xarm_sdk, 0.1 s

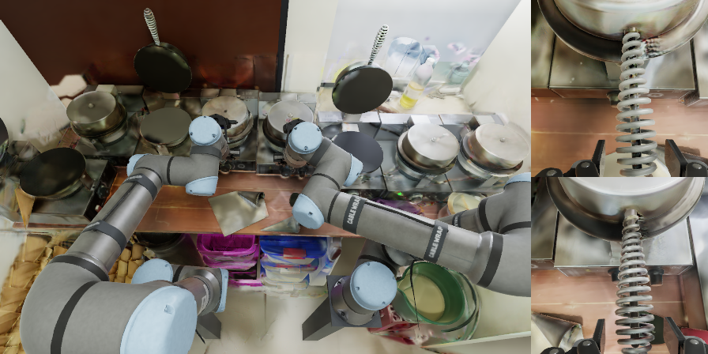R 392 -94 239, 42 0 -91, 0 -100 0, 54. L 416 153 228, 42 0 -91, 0 -100 0, 54. Camera -200 3 1018, 57 0 -82, 2 -100 2
right.set_servo_cartesian([392.0, -93.8, 238.7, 180.0, -25.0, -0.2])
right.set_gripper_position(527)
left.set_servo_cartesian([416.4, 152.7, 228.4, 179.9, -25.0, 0.1])
left.set_gripper_position(524)

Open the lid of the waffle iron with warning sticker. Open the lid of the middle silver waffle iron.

right.set_servo_cartesian([396.3, -93.9, 228.7, 180.0, -25.0, -0.2])
right.set_gripper_position(311)
left.set_servo_cartesian([420.7, 153.2, 218.9, 179.9, -25.0, 0.1])
left.set_gripper_position(311)
